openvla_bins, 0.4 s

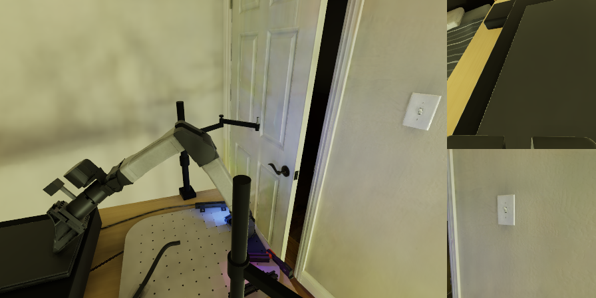R -442 268 592, -64 68 -36, -49 -1 87, 0. Camera 607, 0 -91 -42

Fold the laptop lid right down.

135 114 124 130 132 124 140
